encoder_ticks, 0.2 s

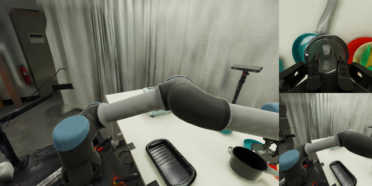R joints -211 -21 31 -99 -77 -5, 848 -295 58, 10 20 -98, -43 -88 -22, 31. Camera 92 -395 534, 38 84 -37, 91 -41 -1
-356,1807,2403,923,1168,1986,31

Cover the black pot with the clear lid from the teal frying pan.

-353,1810,2405,919,1167,1988,31
